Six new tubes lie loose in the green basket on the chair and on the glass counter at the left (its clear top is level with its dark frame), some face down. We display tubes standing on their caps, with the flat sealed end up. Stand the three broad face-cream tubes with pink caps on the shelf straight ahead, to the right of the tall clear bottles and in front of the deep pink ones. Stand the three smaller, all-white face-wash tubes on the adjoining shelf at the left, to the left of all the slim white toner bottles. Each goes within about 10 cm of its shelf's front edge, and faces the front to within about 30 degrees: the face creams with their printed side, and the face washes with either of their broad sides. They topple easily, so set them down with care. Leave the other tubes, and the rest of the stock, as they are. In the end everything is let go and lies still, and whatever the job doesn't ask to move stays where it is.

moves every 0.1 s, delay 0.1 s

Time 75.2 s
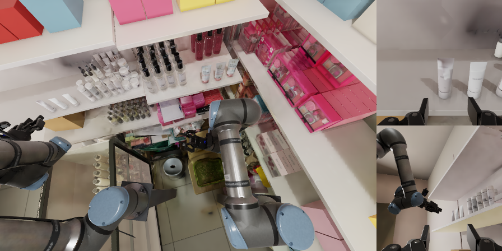C566 R476689319417445507508501600050 L308639332477538589597500525052

hold
hold
hold
hold
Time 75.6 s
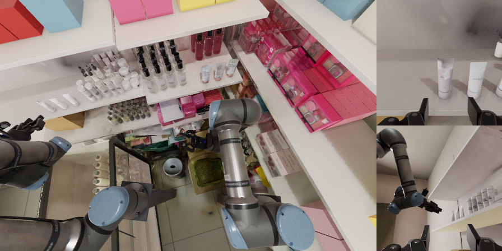C566 R476689319417445507508501600050 L308639332477538589597500525052

hold
hold
hold
hold
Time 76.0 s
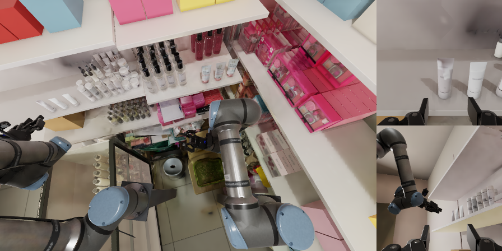C566 R476689319417445507508501600050 L308639333477538589597500525052

done
